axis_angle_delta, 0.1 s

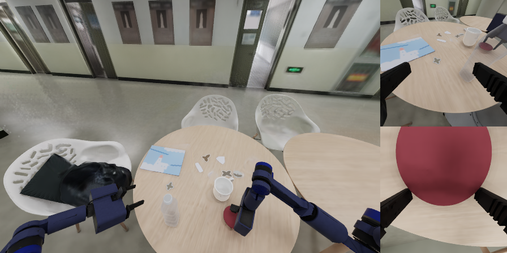R 330 -225 39, 0 -1 -100, 86 -52 0, 81. L 382 224 169, 55 -70 -46, -76 -65 8, 82. Base. Camera 127 -1 725, 79 0 -61, 0 -100 0

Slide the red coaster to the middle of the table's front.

right position: -0.6 1.0 0.1; rotation: 0.14 -0.06 0.99 1.7; gripper: 4.0
left position: 0.0 0.0 0.0; rotation: 0.88 0.44 0.20 0.1
base: 0.0 0.0 0.0
